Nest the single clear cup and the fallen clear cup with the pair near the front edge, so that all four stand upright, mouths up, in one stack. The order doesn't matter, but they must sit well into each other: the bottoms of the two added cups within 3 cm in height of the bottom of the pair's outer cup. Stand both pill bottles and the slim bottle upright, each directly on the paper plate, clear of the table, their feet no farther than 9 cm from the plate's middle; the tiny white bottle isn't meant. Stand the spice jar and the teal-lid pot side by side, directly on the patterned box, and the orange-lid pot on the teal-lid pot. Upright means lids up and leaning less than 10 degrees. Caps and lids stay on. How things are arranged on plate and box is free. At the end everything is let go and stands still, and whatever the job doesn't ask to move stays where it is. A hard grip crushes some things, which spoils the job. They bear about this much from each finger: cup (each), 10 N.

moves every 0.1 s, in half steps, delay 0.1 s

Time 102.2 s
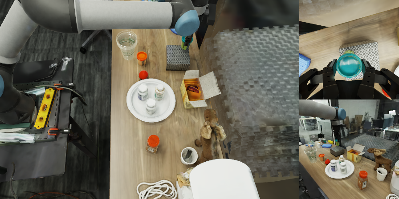C563 R542672414500600500481500402047

R497530497
R499518499
R499512499
R499508499
R499506499
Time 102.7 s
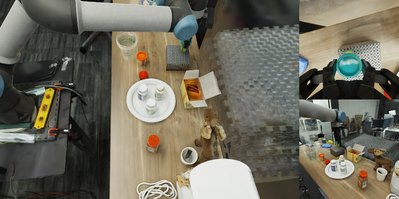C563 R542676414500600500481500402047

R499504499
hold
hold
hold
hold
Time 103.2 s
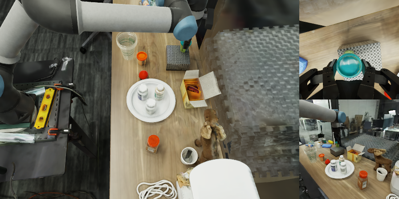C563 R541677414500600500481500402047

R501498499500500500522
R501498499500500500522
R501498499500500500522
R501498499500500500522
R501498499500500500519
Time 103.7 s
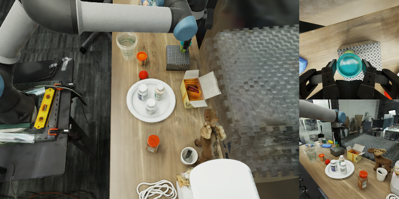C563 R541677414500600500481500402050

hold
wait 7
R499482501
R499464501
R499448501
R500434500
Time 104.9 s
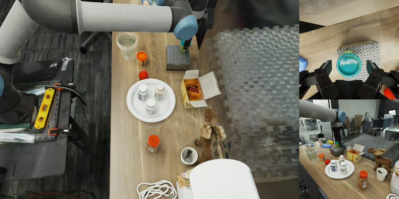C563 R541675414500600500481499402069

R500442500
R500454500
R500468500
R500478500
R500486500
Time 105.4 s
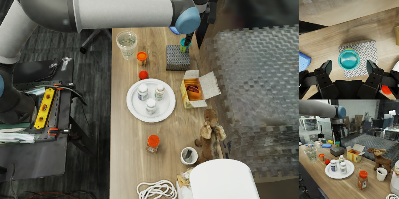C563 R541669414499600499481499402069

R500492500
hold
hold
R500504500
R500506500
